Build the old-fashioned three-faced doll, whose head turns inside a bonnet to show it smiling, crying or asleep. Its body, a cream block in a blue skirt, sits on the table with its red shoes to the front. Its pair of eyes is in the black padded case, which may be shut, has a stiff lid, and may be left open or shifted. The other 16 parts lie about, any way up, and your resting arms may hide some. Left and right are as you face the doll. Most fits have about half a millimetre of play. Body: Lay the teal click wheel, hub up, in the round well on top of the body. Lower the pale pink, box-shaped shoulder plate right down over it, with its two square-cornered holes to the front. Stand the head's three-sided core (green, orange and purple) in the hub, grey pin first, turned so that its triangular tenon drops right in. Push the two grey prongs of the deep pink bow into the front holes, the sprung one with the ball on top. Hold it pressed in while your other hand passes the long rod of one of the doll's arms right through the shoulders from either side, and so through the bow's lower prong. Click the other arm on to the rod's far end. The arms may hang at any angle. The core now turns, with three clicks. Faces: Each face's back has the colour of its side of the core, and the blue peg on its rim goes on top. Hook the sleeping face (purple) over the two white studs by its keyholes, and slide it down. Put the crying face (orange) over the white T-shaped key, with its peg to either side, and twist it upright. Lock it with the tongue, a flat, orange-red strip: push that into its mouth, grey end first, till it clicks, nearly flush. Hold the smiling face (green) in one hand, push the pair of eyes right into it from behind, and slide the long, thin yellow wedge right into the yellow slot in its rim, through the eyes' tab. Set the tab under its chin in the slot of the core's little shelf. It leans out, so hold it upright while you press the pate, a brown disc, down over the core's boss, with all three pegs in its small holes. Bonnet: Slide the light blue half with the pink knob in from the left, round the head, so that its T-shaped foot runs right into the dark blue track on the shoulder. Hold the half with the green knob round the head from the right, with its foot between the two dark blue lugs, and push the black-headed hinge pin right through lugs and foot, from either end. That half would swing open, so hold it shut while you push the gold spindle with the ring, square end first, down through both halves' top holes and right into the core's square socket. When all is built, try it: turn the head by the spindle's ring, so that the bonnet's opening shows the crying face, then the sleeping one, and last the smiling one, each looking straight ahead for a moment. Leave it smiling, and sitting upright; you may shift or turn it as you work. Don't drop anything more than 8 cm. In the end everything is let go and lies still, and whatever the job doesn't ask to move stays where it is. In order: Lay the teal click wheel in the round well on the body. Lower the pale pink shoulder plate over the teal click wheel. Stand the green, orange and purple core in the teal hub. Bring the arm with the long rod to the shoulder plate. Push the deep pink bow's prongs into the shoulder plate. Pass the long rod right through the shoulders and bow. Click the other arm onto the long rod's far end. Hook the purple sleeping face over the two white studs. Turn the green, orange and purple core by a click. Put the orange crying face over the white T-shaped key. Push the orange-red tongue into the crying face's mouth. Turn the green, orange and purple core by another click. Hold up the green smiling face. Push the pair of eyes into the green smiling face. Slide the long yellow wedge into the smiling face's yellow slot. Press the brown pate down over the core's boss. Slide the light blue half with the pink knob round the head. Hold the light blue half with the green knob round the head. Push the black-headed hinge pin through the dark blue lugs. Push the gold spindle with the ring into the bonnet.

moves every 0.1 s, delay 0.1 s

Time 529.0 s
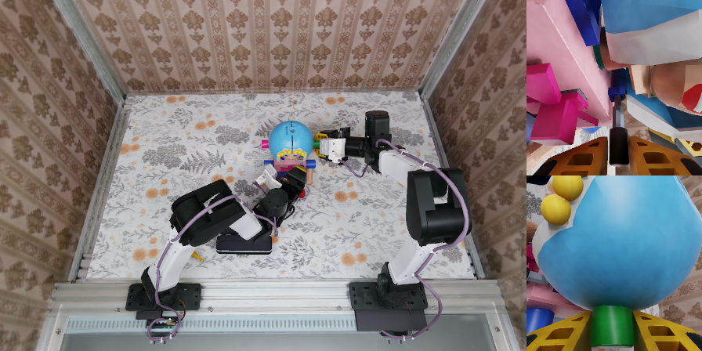C561 R529704388414536536500429571024 L522716374548507588516401499011

L499499502500501489490
L500499501500501489490
L500499502500501493490
L500499502500501495490
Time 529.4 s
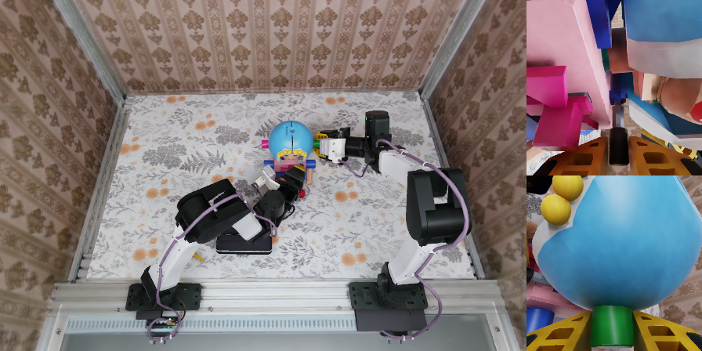C561 R529704388414536536500430571024 L522716375549501587505400498011

L500500503
L500500504
L500500504
L500500504
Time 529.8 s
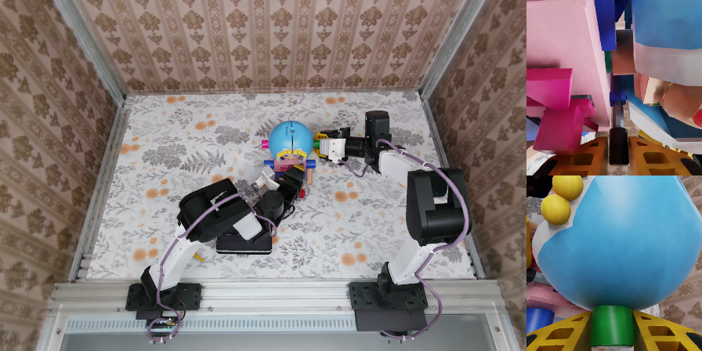C561 R529704388414536536500430571024 L522716375549499587502400499011

L500500503
L500500503
L500500503
L500500503
L500500502
L500500502
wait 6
L500500500500500501514
L501500499500500501508
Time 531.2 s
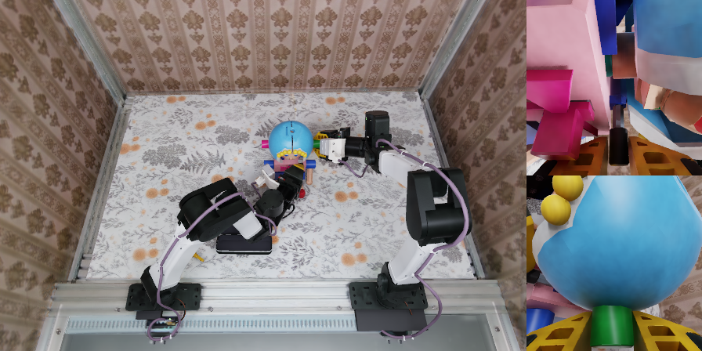C561 R530704388414536536500430571024 L522716376549499587501400499012

L500500499500500501506
L499499498
L500499493
L500499487
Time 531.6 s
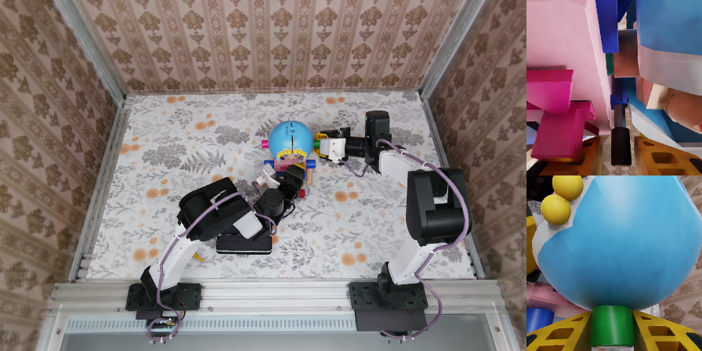C561 R530704388414536536500430571024 L522717376550500586501400499019

L500499480500499504500
L499498473500499508500
L495496466499499514500
L492493459498501519500
L481490458493504520500
L470493459489505520500
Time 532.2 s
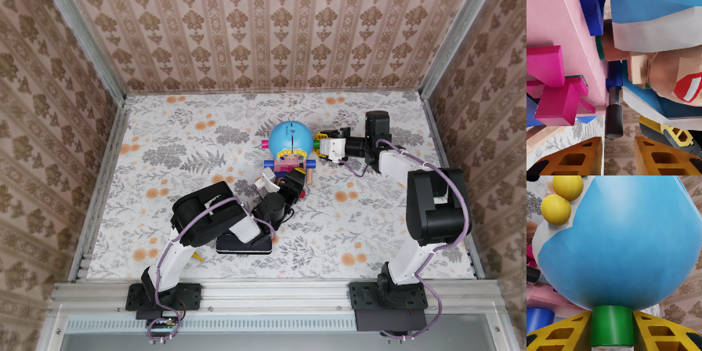C561 R530704388414536536500430571024 L521714370550505587512401499019

L472502468488504517500
L471509466485506518500
L469517463481508519500
L472521464482507517500
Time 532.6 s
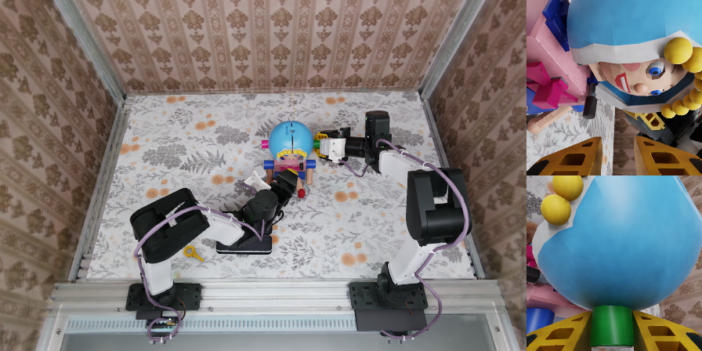C561 R530704388414536536500430571024 L513707364550518585524403506019

L470516463481507515500
L467521460478508516500
L470524464480507515500
L466522462478506514500
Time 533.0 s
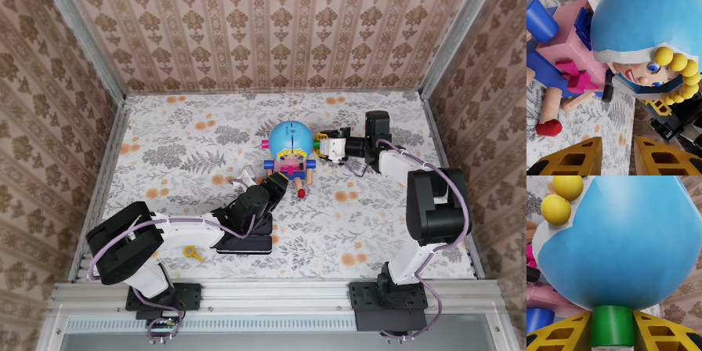C561 R530704388414536536500430571024 L506704358551533579534408517019

L464526458475506516500
L471524463478505514500
L469515462478505512500
L468511461476504512500
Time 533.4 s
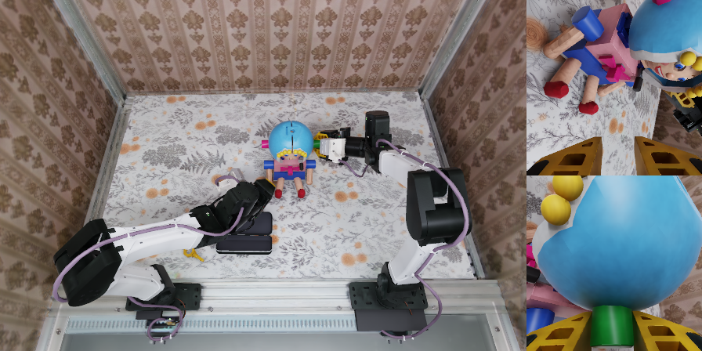C561 R530704388414536536500430571024 L497706351549552570545416531019

L461508457473503512500
L459505455471503512500
L456512454470502513500
L453519452469502515500
